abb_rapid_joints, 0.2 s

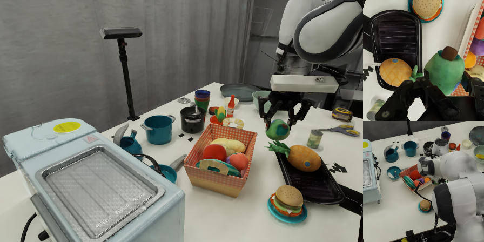R joints 8 7 -17 -135 4 140 50, 495 -70 178, -3 2 -100, 87 49 -2, 54. Camera 362 545 502, 56 -68 -47, -77 -64 1
MoveAbsJ [8.4,7.1,-16.7,-134.9,4.0,140.3,49.8], vmax, fine, tool0;
g_MoveTo 53.6;

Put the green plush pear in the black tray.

MoveAbsJ [8.4,-3.0,-18.3,-147.8,-2.1,145.4,53.4], vmax, fine, tool0;
g_MoveTo 12.8;
